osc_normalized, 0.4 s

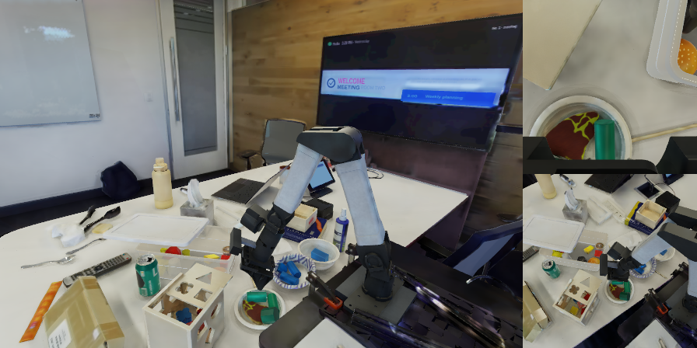R 294 106 71, 27 29 -92, 78 -62 4, 40. Camera -168 566 649, 68 -66 -33, -69 -73 3

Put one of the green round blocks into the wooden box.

[-0.017, 0.021, -0.154, 0.024, 0.021, 0.059, -0.10]
